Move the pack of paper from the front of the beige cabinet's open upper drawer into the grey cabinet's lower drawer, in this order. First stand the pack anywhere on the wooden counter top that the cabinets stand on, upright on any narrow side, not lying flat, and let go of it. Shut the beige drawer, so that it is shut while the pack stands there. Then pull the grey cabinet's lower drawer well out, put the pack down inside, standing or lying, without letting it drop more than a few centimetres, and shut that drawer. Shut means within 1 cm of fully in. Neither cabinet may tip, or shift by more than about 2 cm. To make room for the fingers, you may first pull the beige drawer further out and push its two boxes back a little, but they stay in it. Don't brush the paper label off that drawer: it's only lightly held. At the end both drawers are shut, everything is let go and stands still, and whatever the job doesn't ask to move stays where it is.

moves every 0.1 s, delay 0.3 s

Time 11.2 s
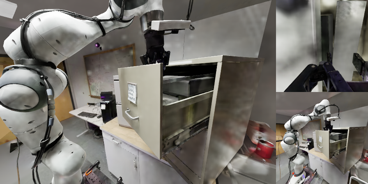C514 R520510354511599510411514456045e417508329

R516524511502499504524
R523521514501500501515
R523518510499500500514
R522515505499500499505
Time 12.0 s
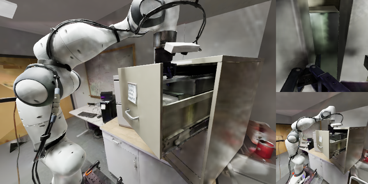C514 R524523358498599514411505456078e422508335

R478514469
R479519479501498501500
R485517491
R491513498
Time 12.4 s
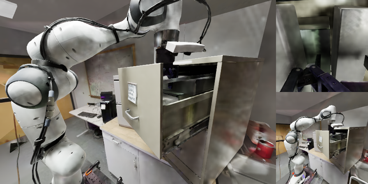C514 R523525349498599511410503457078e420508332

R496509502
R498506502
R498504502
R498503501
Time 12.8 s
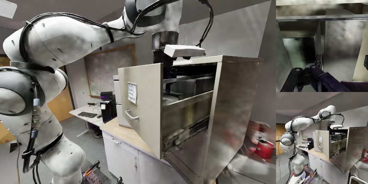C514 R519528345496599513411502455078e416508325

R498502500
R498501499
R499501499
hold
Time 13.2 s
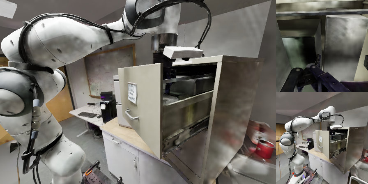C514 R519529346497599512411502455078e415508324

hold
hold
hold
hold
